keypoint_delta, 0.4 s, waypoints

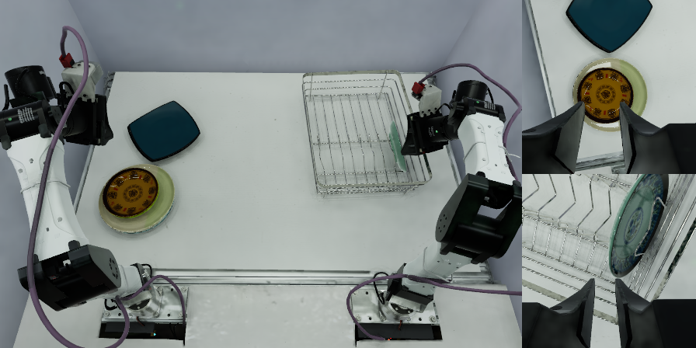R 381 796 524, -34 82 46, 91 17 38, 20. L -355 654 476, 14 72 68, 98 0 -19, 36. Camera 962, 0 87 49, 100 0 0

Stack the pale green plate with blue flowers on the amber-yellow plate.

R491530518498500501507500505 L500500500496500501505500499
